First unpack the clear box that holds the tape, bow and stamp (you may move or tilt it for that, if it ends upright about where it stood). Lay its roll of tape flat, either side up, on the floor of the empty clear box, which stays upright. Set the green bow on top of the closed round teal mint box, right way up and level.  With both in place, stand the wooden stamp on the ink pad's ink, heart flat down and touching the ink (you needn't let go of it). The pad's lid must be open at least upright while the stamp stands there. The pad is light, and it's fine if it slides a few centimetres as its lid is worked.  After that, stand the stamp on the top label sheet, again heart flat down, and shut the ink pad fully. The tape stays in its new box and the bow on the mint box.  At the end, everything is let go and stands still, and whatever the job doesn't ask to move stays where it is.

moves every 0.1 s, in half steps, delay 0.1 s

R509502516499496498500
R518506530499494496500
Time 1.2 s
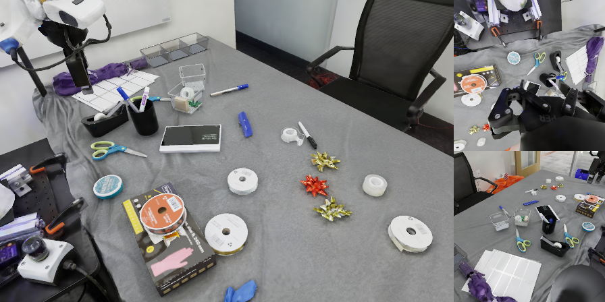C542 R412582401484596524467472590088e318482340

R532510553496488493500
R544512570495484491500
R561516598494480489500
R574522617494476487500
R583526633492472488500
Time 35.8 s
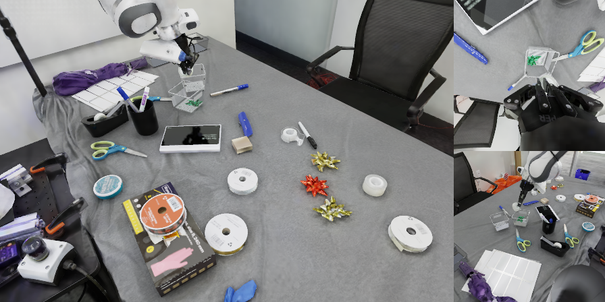C542 R455621487509594533411493545014e382499395

R482498483
R486494488
R492488494
R497486497
R499490498
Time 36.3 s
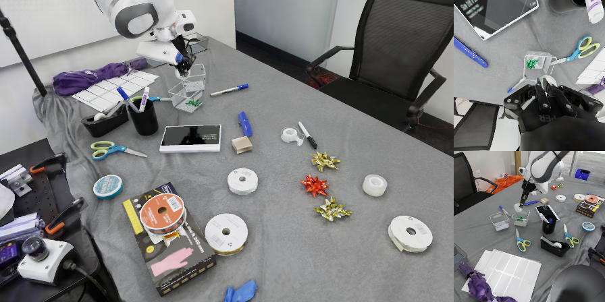C542 R453622485508594532411492545014e381498394

R500494500
hold
R501504502
R501504504
R501504504
R501504504
R501504504
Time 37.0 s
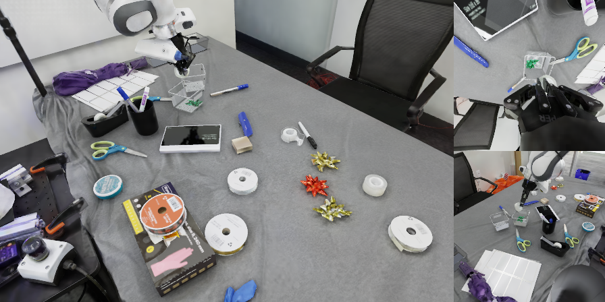C542 R453620484508594532411492545014e380497393

R501504504
R503504503
R503504503
R502504508501506502490
R502502512501512504490
R502502520500520506490
R502500527499526509490
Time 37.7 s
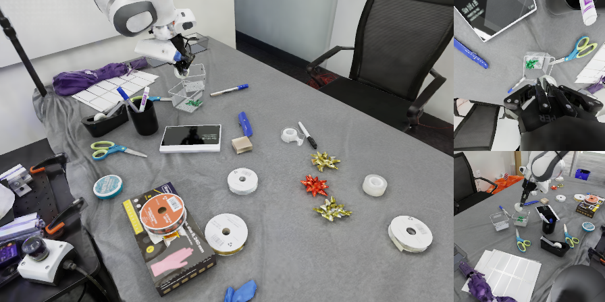C542 R452621484507595532413491548014e380497394

R504500539497536511490
R507500546496542514490
R509500554494548515490
R511500560494550515490
R512502557494550515490
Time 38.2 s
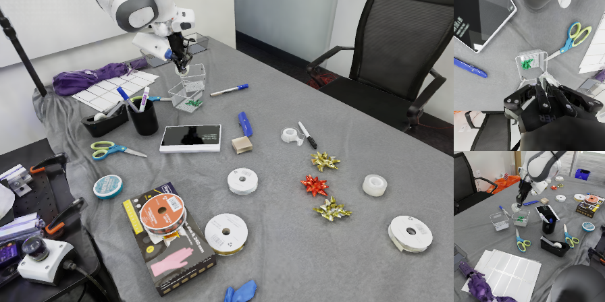C542 R451621490506596528429484568014e379499398

R512502555494550515490
R512502551492552515490
R514502548492552515490
R514502548492552513490
R512502551494552513490
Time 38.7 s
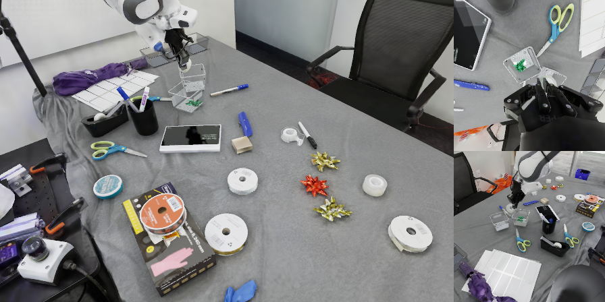C542 R451621497503597524455480587014e378503404

R510502551494552513490
R509502554494550515490
R509500554494550515490
R510500556494552515490
R508500556494552515490
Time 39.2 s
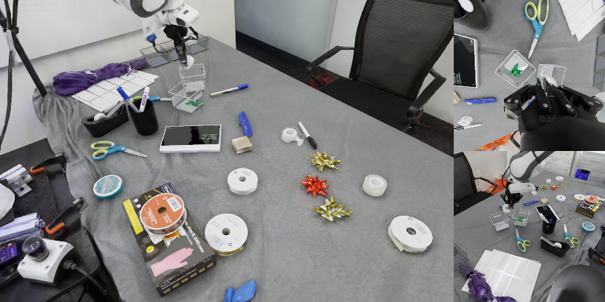C542 R451621503501598519483481597014e378507410

R506502557497552516490
R503502560497552516490
R501504561497552516490
R500504565497552516490
R500504571497552516490
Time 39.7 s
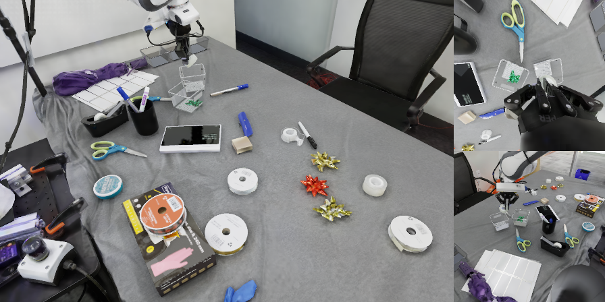C542 R452621508497599516516485598014e379514415

R498506572497552518490
R498508572497552518490
R498508566499546515490
R499508561498542513490
R497506554499532509490
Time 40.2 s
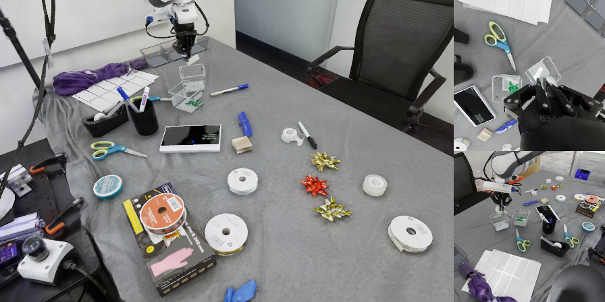C542 R452622516491599515547491588013e381523419

R495504548500526506490
R492500540501516504490
R490498533501510504490
R488496529
R489496525
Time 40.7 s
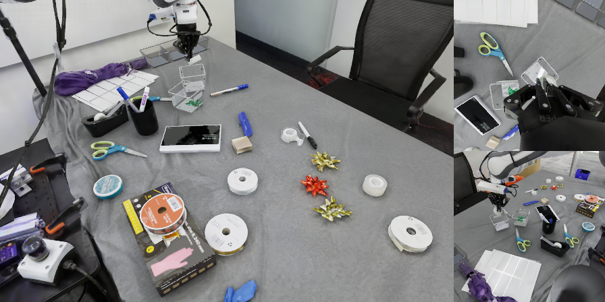C542 R453624520490598515558494581013e382529422

R488496523
R488496523
R490498520
R492498515
R496500508
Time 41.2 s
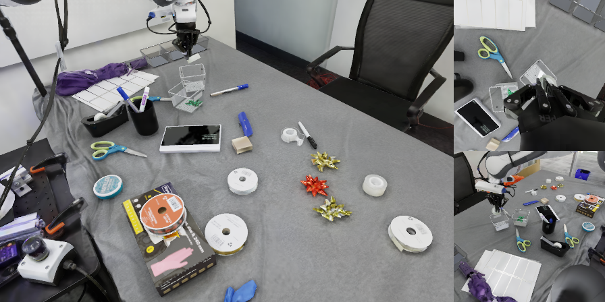C542 R451623522489598516559493581013e382531423

hold
R503500497
R504500494
R501498496
hold
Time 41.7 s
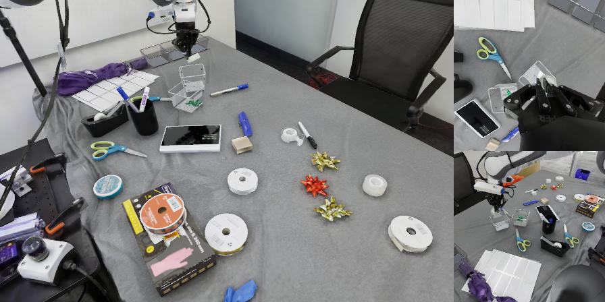C542 R452623523490598515559493581013e382532423

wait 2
R498520494
R497540490
R497570490
R498590494
R502598499
R503598503
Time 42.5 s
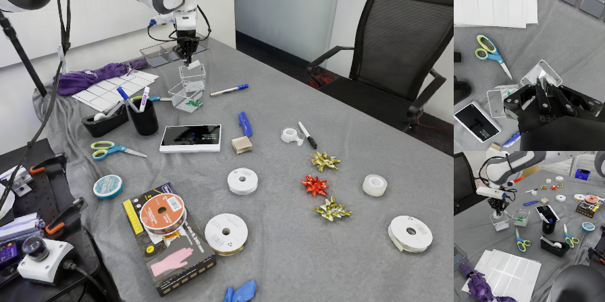C542 R451631521489598514560496580013e382535424

R504576507505496496490
R505554509505496496490
R506536511506496498490
R506528513508496498490
R509518514508496498490
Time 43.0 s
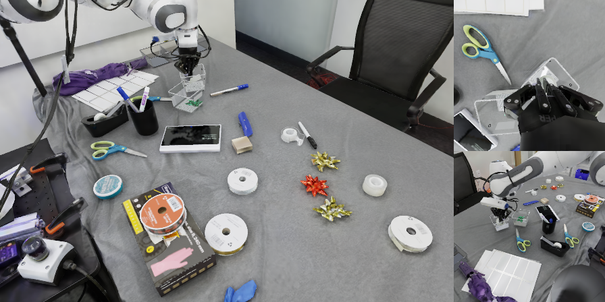C542 R450645520489599513560497580013e383541426

R509512514508498498490
R509506514508498498514
R507504515508498498514
R507502515505496496514
R506504513505496496505
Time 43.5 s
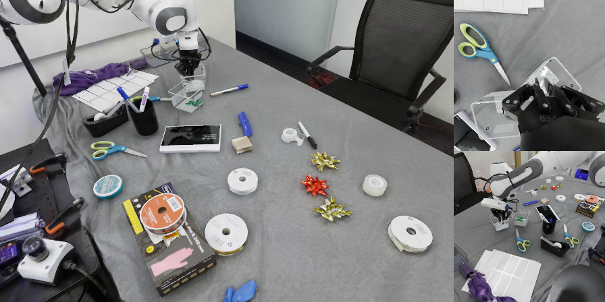C542 R451646520489598514560496580027e383542426

R506504511505498496500
R506506506
R503504501
hold
hold
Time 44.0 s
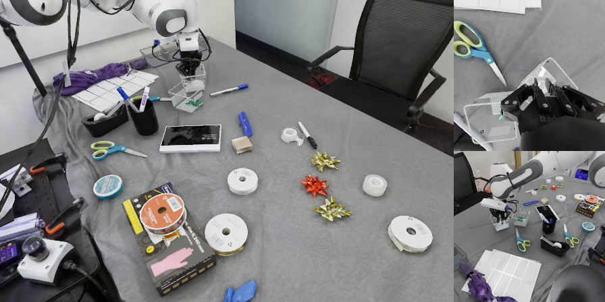C542 R451647522490598516559493581027e383542426

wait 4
R499486496
R499474496
R499446496
R499420496
R496394493
R491380486495500504500
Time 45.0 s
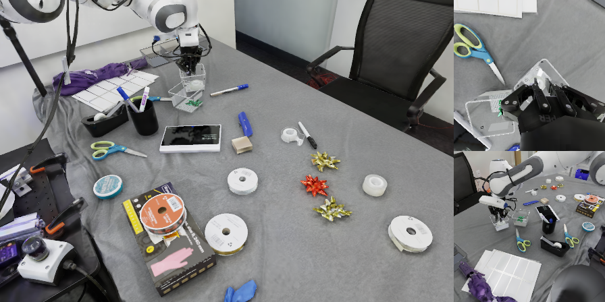C542 R453641524491598518559490580027e383540425

R489408478493500504500
R489444474490500503500
R490478470490502503500
R490500470490502501500
R493506471490502501500
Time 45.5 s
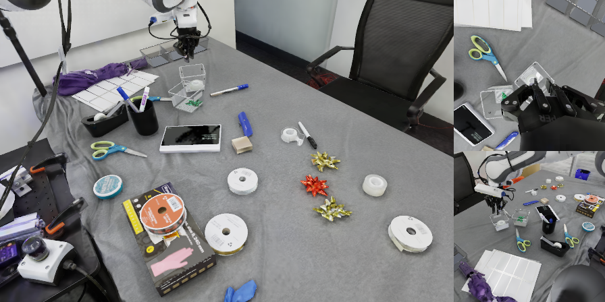C542 R452627525490598519558490581027e382533424

R493502473490502501500
R493496479492502501500
R494492487
R494490494
R495494497
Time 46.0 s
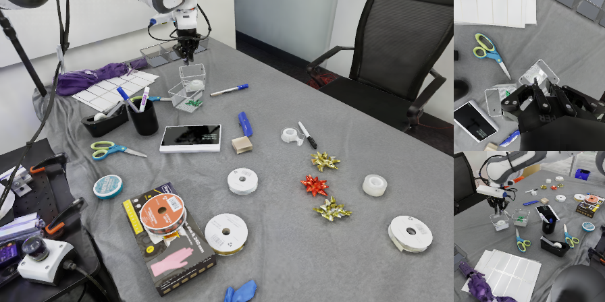C542 R452628522490598516558493581027e382532423

hold
hold
R501504502
R503504501
R503502503
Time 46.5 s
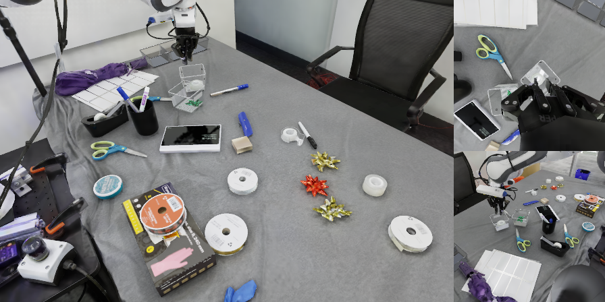C542 R451627521490598515558494581027e381531423

R503502503
R503502503
R503502503
R503502503
R503502503
R504504488503500497486
R506506473504498492486
R507508449506498485489
R504506429507494483500
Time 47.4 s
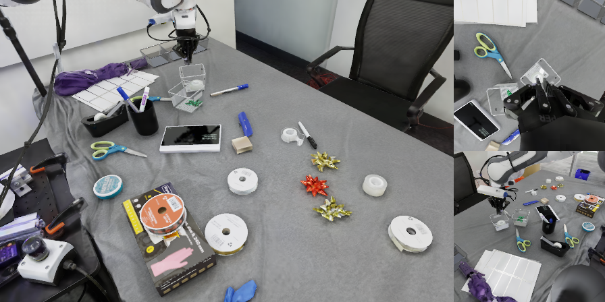C542 R453629519493598516559491580012e381528422

R499504399509492476500
R495502375512490471500
R489500369510492472500
R482500367508492474500
R477494392508492480500
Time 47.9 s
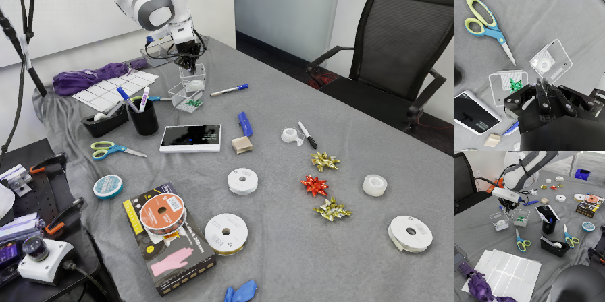C542 R457632505508597521554478581012e377516418

R479492416508494485500
R479488450506496492500
R483486474507496496500
R487484492506498498500
R490486501506498498500
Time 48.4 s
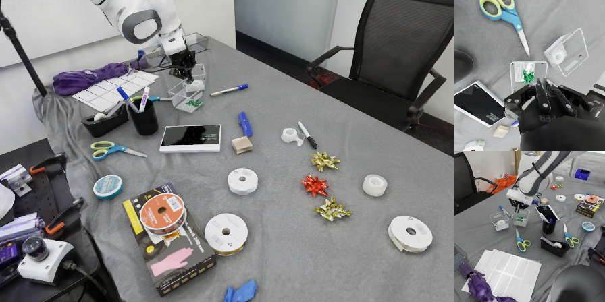C542 R455633492515596522550473582012e374507412

R491488505506498498500
R494490506506498498500
R496492506
R497494503
R499496503
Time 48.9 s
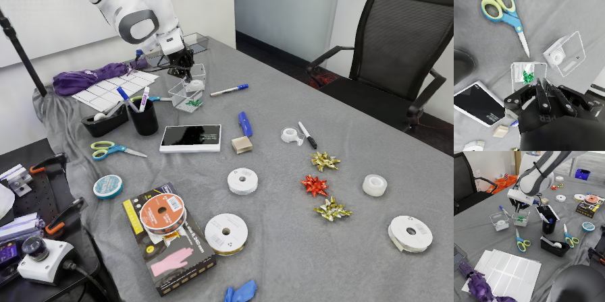C542 R454631492515596524549471582012e373506412

hold
hold
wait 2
R496520489502502508500
R488538477503504516500
R492556484502504514500
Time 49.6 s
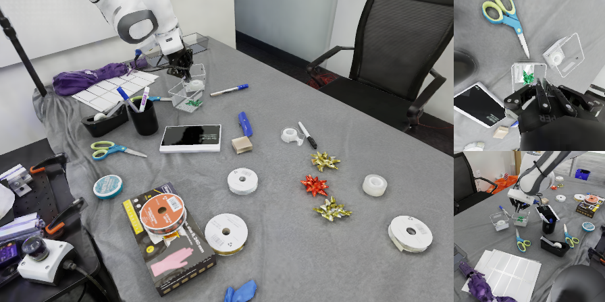C542 R453632492513596526551471581012e374506411

R501564491501502510500
R508564506
R511552513
R515546520
R520540523
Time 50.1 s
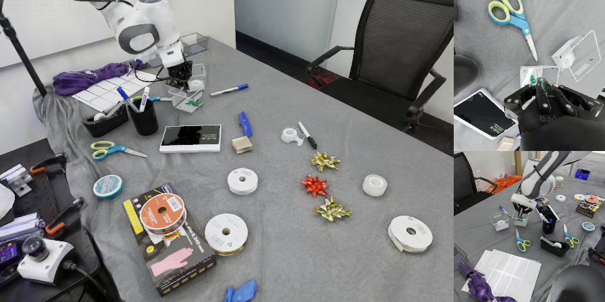C542 R451640489509596526552474581012e377508411

R523538524
R524536522
R523532520
R523530520
R521530520
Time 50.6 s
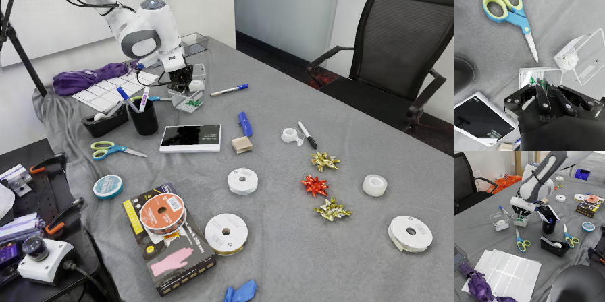C542 R451645490509596526552474581012e378511413

R521532520
R521530518
R520524517
R520520515
R520516515
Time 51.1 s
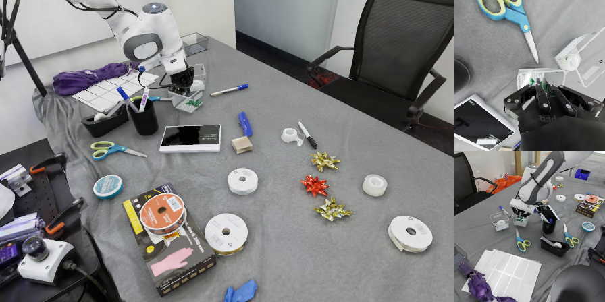C542 R452647491509596526552474581012e379514414

R520514515
R517514513502500499488
R516514511502500499488
R511512507500500500490
R506506504
